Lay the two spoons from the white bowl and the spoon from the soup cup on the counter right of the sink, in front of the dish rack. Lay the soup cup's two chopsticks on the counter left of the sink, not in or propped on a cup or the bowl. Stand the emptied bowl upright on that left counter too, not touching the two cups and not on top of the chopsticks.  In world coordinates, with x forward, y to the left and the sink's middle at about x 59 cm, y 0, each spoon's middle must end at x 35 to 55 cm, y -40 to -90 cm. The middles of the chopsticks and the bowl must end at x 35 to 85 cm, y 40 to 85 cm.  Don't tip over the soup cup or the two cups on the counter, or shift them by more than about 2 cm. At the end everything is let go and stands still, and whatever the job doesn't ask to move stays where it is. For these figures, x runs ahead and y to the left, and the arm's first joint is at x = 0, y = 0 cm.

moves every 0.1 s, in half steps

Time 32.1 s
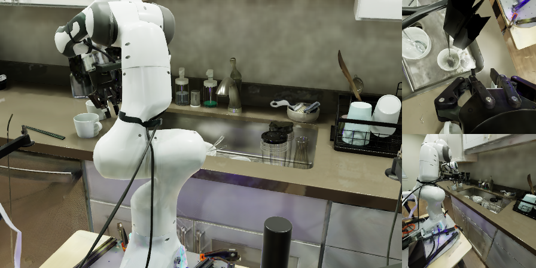C524 R418630582529593476440498420040e454535497

R583554509499502497500
R579558514501500496500
R577560517501500496500
R575566520502500497500
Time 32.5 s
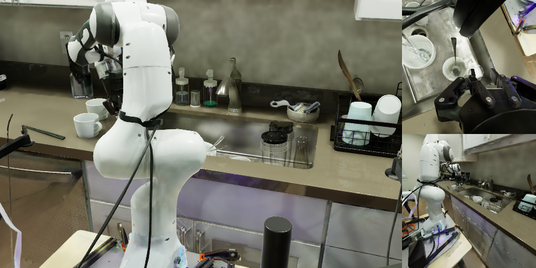C524 R430637584532591474439499421040e457536498

R574568522501502498500
R576570523499502497500
R576570523
R570566524499502497500
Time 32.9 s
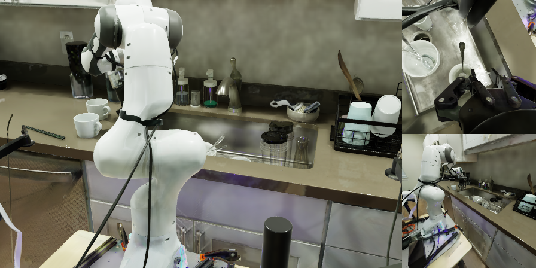C524 R442645586534589471438499422040e459538502

R562560522
R552550519501500498500
R532536516
R526530515
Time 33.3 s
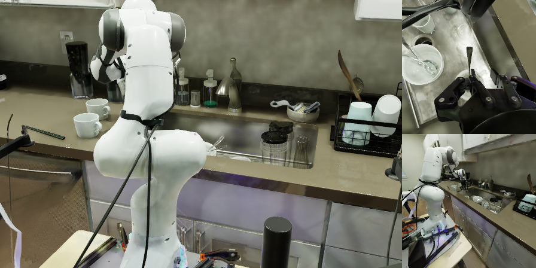C524 R449651587536588469437499422040e460541505

R523526515
R523526515504500501500
R525526514
R523526513
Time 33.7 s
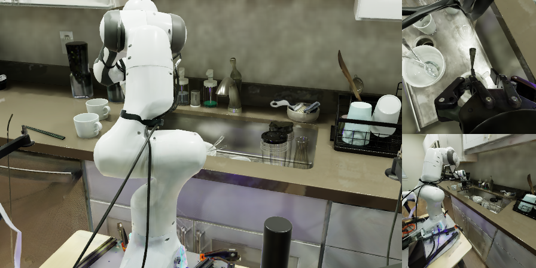C524 R452653588537588469437499422040e460541506

R522526514
R522524514503500502500
R522524514
R516520513
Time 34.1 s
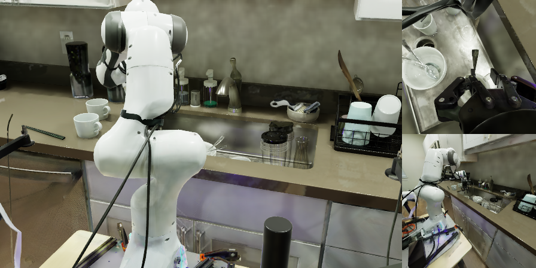C524 R454655588538587469437499422040e461542507

R510518514
R507514512
R506512513
R506512513
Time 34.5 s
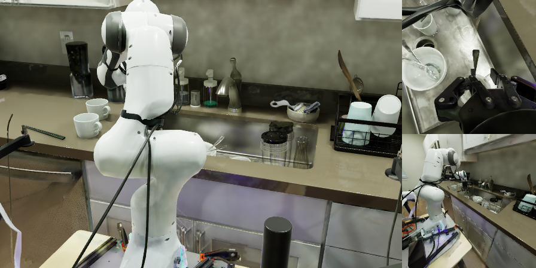C524 R455655589537587469437499422040e461542507

R506512513
R505510508
R502508504
R501506498
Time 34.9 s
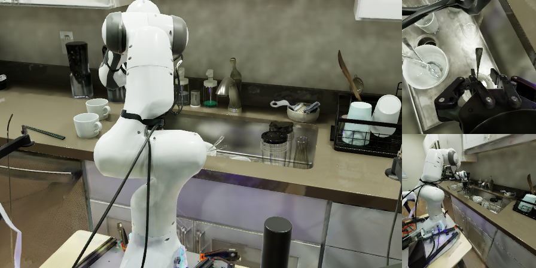C524 R456657591537588470437500422040e461543508

R499502497
R499500494
R499498497
R499498497
R499498497
R499498497
R499498497
R499496497
R499496497
R509520489
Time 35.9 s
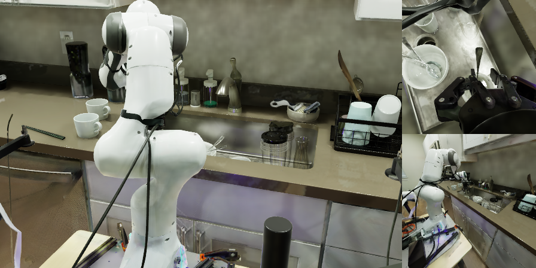C524 R456658590537588470437500422040e461543508

R519542482
R525558476
R528560475
R525552480
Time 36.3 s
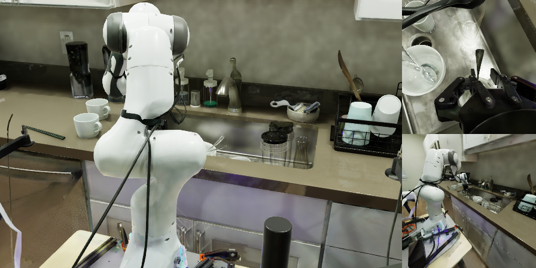C524 R458665587536588470437499422040e462543508

R520544487
R517536492
R513532494
R511530498
